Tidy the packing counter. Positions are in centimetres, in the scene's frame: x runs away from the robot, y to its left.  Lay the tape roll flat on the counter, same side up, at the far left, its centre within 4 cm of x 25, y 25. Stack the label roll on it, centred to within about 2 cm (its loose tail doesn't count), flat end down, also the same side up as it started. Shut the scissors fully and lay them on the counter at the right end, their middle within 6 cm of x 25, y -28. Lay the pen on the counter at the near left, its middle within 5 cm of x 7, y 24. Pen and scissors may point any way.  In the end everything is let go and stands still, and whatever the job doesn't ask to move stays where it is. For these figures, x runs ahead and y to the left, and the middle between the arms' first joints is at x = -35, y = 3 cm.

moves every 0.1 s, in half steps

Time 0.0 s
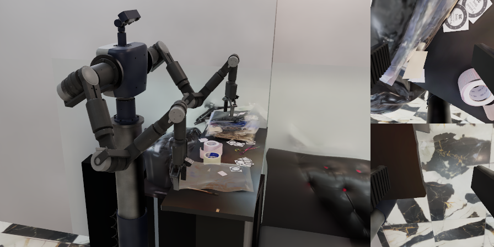C521 R495699589499600503467503406074e435667582 L563688783493600503535505406075e515663777

L514496491505496496500e504496499
R505500502 L544490474515488488500e510490499
R506500504 L562482454519484483500e515482495
R503500503 L550484461515488484500e513486495
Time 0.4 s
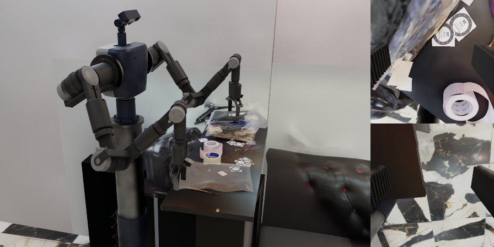C521 R495699589499600503467503406074e435667582 L572685776502599512545510411075e517661776

L523494488508496493500e507494502
L506502504
L501504508
L501504508
L503502508
L501502504
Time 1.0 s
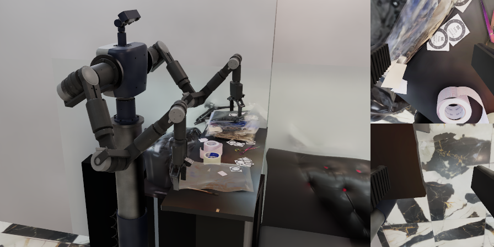C521 R495699589499600503467503406074e435667582 L573685774504599514546510412075e517660775

hold
hold
L505506496501500497500e498502501
L519520481506496492500e492510503
L533542461510490486500e486518503
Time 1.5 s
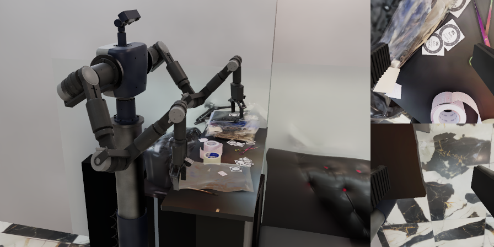C521 R495699589499600503467503406074e435667582 L577687771508598516549510413075e516661776

L539562442511488483500e479524501
L535578426510488480500e475528501
L529588415507490478500e471532502
L515594412505492479500e471530502
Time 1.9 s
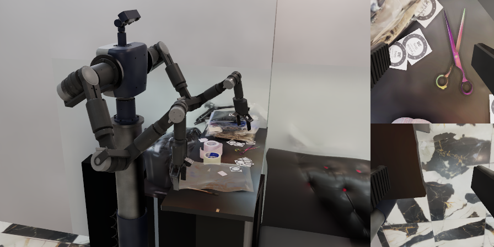C521 R495699589499600503467503406074e435667582 L586703756523595523559505420075e512666776

L503588418502494482500e473528501
L496572434500498487500e477522502
L494546460499500492500e485514501
L495520485e494506500
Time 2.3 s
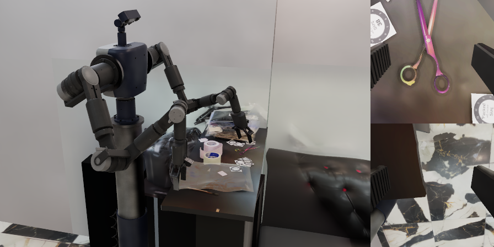C521 R495699589499600503467503406074e435667582 L586714744530593523561499421075e508670777

L497506497
hold
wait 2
L496512501e497504503
L493534505501502502500e488516513
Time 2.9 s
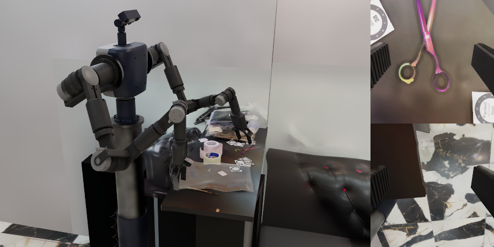C521 R495699589499600503467503406074e435667582 L585717743531593522561499421075e507671777

L492540507e486518514
L493522505e491512510
L497506503
hold
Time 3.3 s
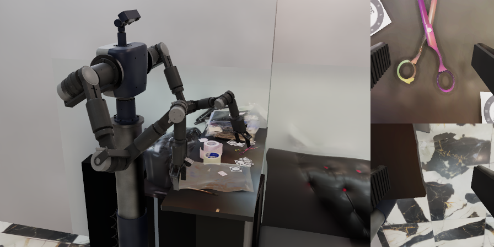C521 R495699589499600503467503406074e435667582 L584720744530593522560500420075e506673778

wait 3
L501508504
L503518508
L503520508e513504531
L499520504e519502536
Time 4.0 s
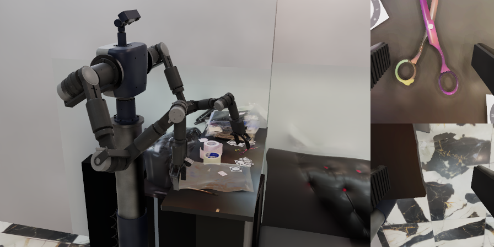C521 R495699589499600503467503406074e435667582 L583724744529593522560500420075e507673781

L505516509
L501516504
L500516500
L500516500e515498524
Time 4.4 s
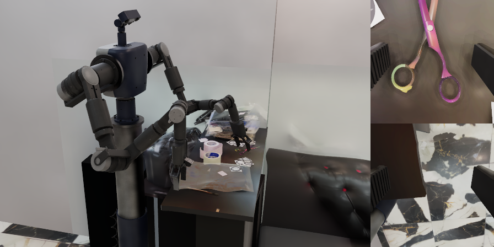C521 R495699589499600503467503406074e435667582 L584727744530593522560499420075e508674783

L499510503500500500495e515498524
L505500509501502497495
L503500501500500500490
L500500500500500500490
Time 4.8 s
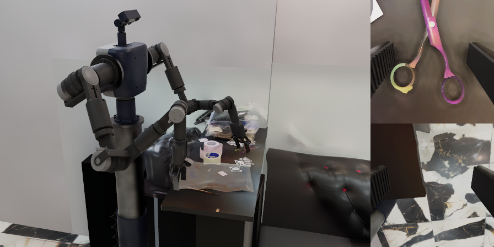C521 R495699589499600503467503406074e435667582 L584728745530593522560500420065e510673786

L500498500500500500490
L500500500500500500490
L500500500500500500490
L498500501500500500490
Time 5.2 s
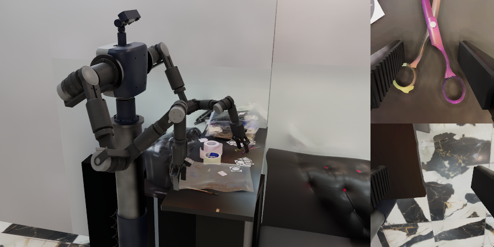C521 R495699589499600503467503406074e435667582 L584728745530593522560500420051e510673786

L500500500500500500490
L501500497500500500490
L502500499500500500490
L500502506500500500490
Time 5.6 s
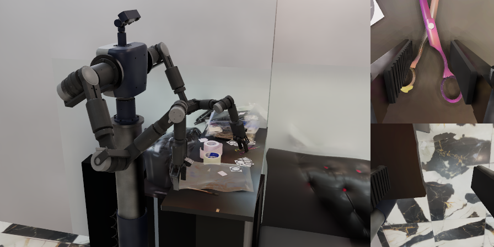C521 R495699589499600503467503406074e435667582 L584727744530593522559500420036e510673786

L497502510500498500490
L496500508500498500490
L498498501500500500490
L500500500500500500490
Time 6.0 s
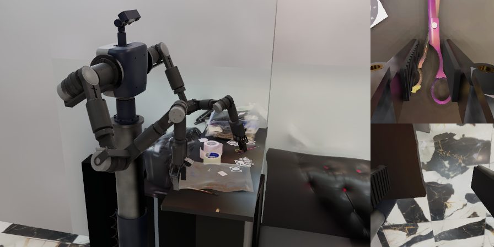C521 R495699589499600503467503406074e435667582 L584727745530593522560500420021e510673786

L500500500500500500490
L500500500500500500490
L500500500500500500492
L500500500500500500495
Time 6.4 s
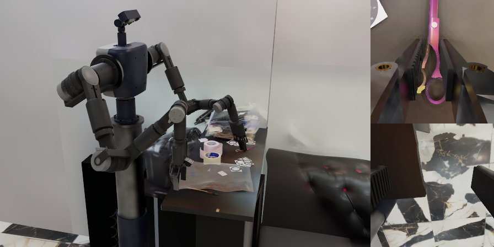C521 R495699589499600503467503406074e435667582 L584727745530593522560500420017e510673786

L500500500500500500495
L500488500500500500505
L500476500
L502470499
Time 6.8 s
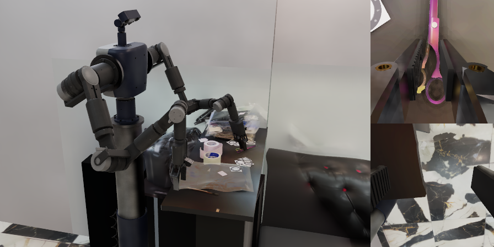C521 R495699589499600503467503406074e435667582 L584724745530593522560499420017e510673786

L502478499e522488513
L502478499e525486517
L504472505
L503468501
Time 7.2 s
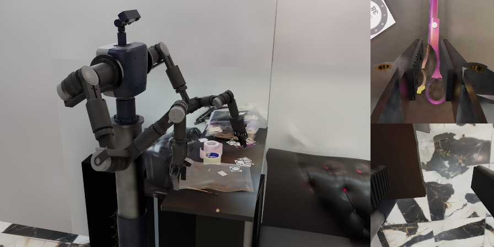C521 R495699589499600503467503406074e435667582 L583720745530593521560499420017e514670787

L502470499
L501470497e520484508
L499478498e521486512
L506476504
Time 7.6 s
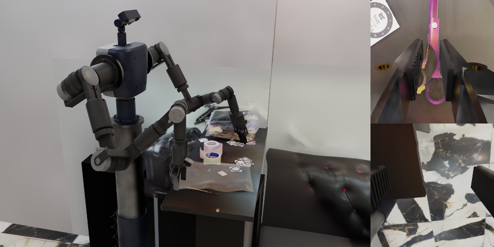C521 R495699589499600503467503406074e435667582 L583714745530593521560499420017e517668788

L503472501
L502472499
L502484499
L500496500e506496506
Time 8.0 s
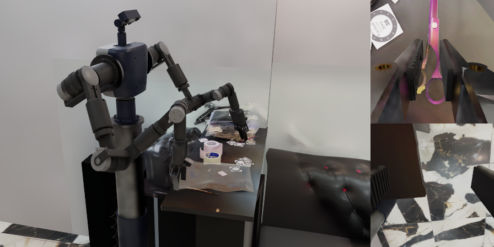C521 R495699589499600503467503406074e435667582 L584710745530593521560499420017e518666787

hold
hold
hold
hold
L497494492501508502500e502498499
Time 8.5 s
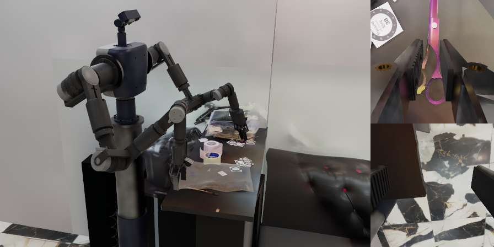C521 R495699589499600503467503406074e435667582 L583710745530593521559499419017e519666788

L494484477500524506500e509490497
L488470460500542513500e514482493
L483462453500550513500e518476490
L484462455500546511500e516478490
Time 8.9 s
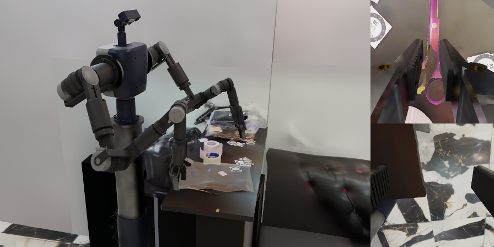C521 R495699589499600503467503406074e435667582 L580705737527595513532504405017e521663787

L489474470500530506500e513484493
L498488488501512502500e505492496
L501496497
hold
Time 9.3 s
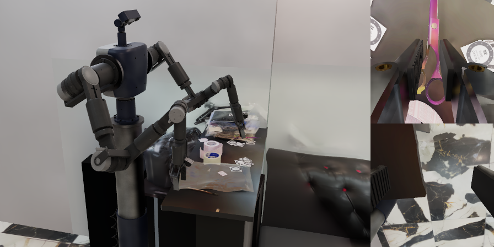C521 R495699589499600503467503406074e435667582 L580702735527596511523505403017e523661786

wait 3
L497500499e499502503
L496502495501508502500e501502502
L495504487499518503500e501500502
L490506478499524504500e501500502
L486506471500530506500e502498499
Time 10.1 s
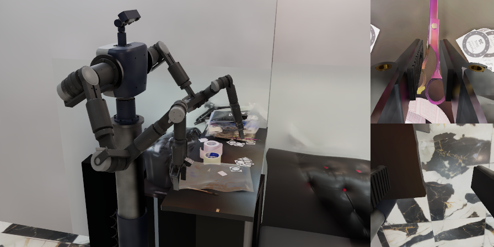C521 R495699589499600503467503406074e435667582 L578703731525596508508506400017e523661786

L483508466500538506500e504496501
L480510462500544506500e503498503
L475508460501548508500e504496501
L471508455498552507500e504496501
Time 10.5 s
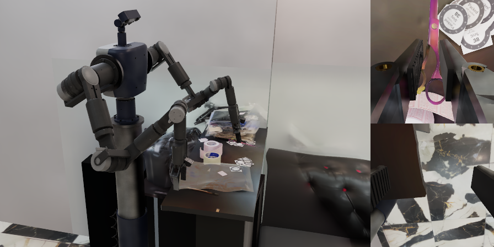C521 R495699589499600503467503406074e435667582 L573705722521598499473505404017e523661786

L467508450498556507500e505496502
L464510451498560507500e504496501
L461508450498562505500e504496501
L455508450496564506500e505496502
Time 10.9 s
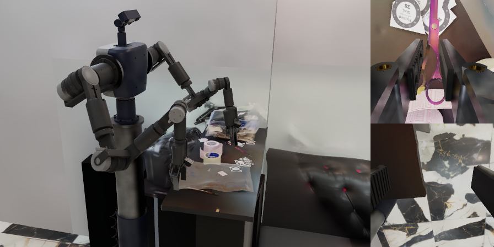C521 R495699589499600503467503406074e435667582 L564707711514599490432502427017e524660787

L451506452495564504500e505496502
L449504452492564503500e505496502
L447504453492564503500e505496502
L447504457492562503500e504494501
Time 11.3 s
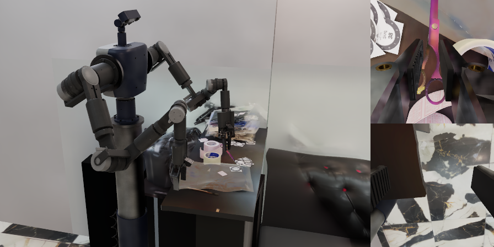C521 R495699589499600503467503406074e435667582 L553708701504598480405497468017e525659787

L445500460490560501500e505494502
L447500464490556501500e505496502
L448500468489554500500e504496501
L449498469489550500500e503496501
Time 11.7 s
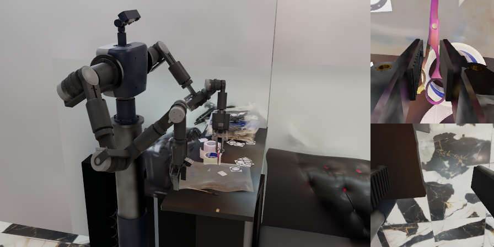C521 R495699589499600503467503406074e435667582 L542708693494596473401496511017e526658788

L453498474489546500500e504496501
L458496477489542500500e503496501
L462496482489536500500e503498501
L467496484491528499500e503498501
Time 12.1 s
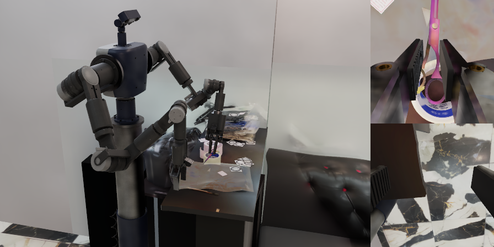C521 R495699589499600503467503406074e435667582 L533707688485594469408499540017e527658788

L473498489494522500500e503498501
L480500492496518499500e502498499
L490500495497510499500e502498499
L496500499e500500500
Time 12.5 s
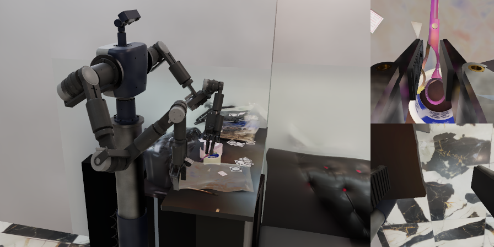C521 R495699589499600503467503406074e435667582 L529707687483593467413501549017e527657788

hold
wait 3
R510502509501494497500e501500502
R533508539503476490500e506504511
R560514579504452482500e510506522
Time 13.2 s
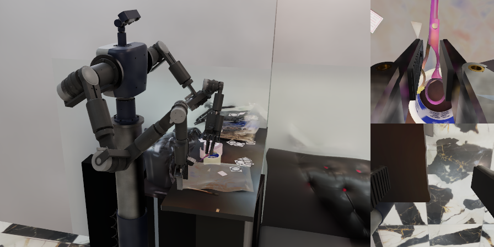C521 R499701594504600504479505402074e435668583 L529707687483593468413501550017e527657788

R582514622508434474500e515508531
R588510664510422469500e517510536
R584502695513414464500e519510542
R569492717516412460500e520510544
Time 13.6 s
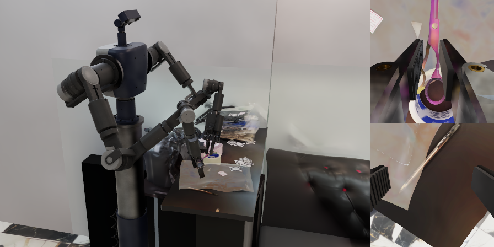C521 R518702629522595521540511409074e438670590 L529707687483593467413501550017e527657788

R547480723516418460500e517508543
R525472714514426463500e516506539
R505470687514438467500e514504533
R494472644512454474500e509504526
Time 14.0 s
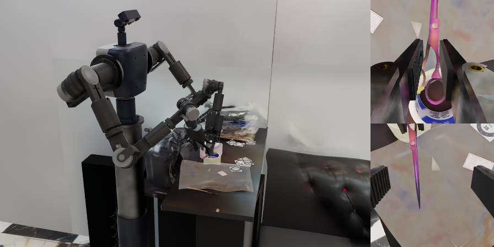C521 R523697670529585544581503441074e441671598 L529707687483593467413501550017e527657788

R492482586507472485500e505502515
R497494533502490495500e503500508
R500498506
hold
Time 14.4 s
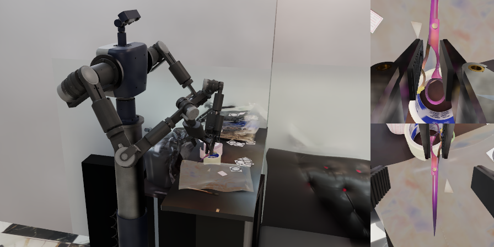C521 R522695677529582549585500448074e441672599 L529707687483593467413501550017e527657788

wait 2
R504526499e485510499
R506578494e460528500
R500594489501502502500e453532500
R492556494e470520500
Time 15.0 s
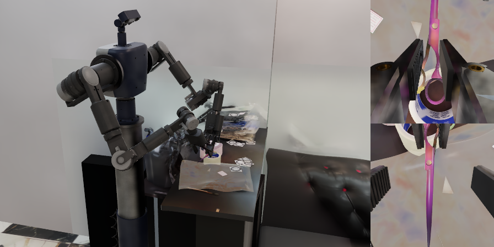C521 R524705678531581549585499448074e437675600 L529707687483593467413501550017e527657788

R495516498
hold
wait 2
R500500500500500500495
R500500500500500500495
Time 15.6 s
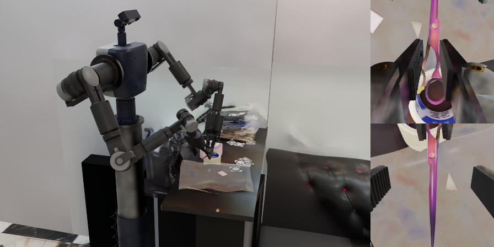C521 R523707677530582549585501447072e436676600 L529707687483593467413501550016e527657788

R500500500500500500495
R500500500500500500490
R500500500500500500490
R500500500500500500490
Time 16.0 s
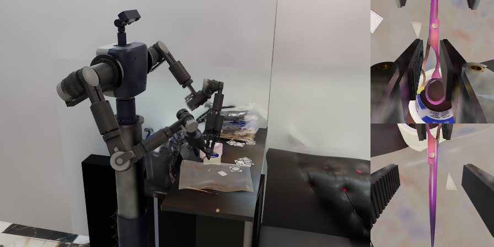C521 R523707677530582549585501447059e436676600 L529707687483593467413501550016e527657788

R500500500500500500490
R500500500500500500490
R500500500500500500490
R500500500500500500490
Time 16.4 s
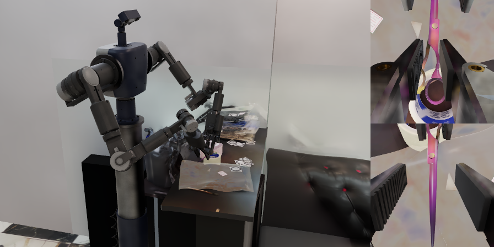C521 R523707677530582549585501447045e436676600 L529707687483593467413501550016e527657788

R500500500500500500490
R500500500500500500490
R500500500500500500490
R500500500500500500490
